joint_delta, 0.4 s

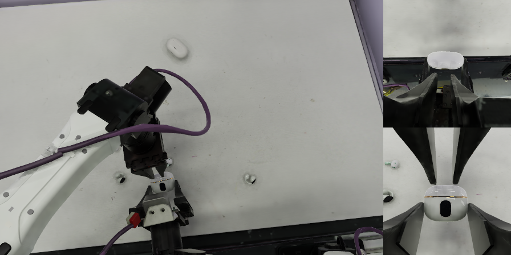R joints 83 106 57 -6 73 47, 196 43 101, 97 7 -23, 10 -99 12, 54. L joints -39 112 97 -78 11 -44, 230 52 135, -14 -13 -98, 11 -99 11, 16. Camera 135 -11 771, 27 -3 -96, -11 -99 0

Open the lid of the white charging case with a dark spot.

R499501496504496497459 L500500499489503501499
